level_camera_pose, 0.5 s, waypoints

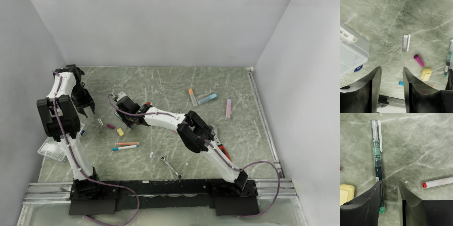R -184 935 530, -46 73 50, 73 -2 69, 23. L -368 880 530, 0 100 0, 84 0 54, 32. Camera 968, 3 85 52, 100 -3 0
R454734383454573550573498569023 L408720383500600500584500554032

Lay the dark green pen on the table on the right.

R450733382449571548569500573023 L408720383500600500584500554033
